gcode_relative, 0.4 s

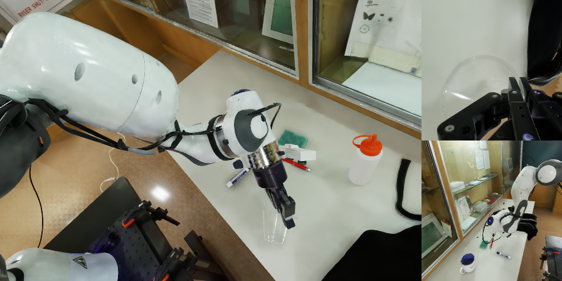R 475 -257 73, -35 -61 -71, -15 -71 69, 7. Camera 380 -383 700, 17 61 -77, 70 -63 -34

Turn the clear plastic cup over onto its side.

G91 G1 X-0.2 Y0.2 Z-0.3 A0.0 B0.0 C0.0 S0.4
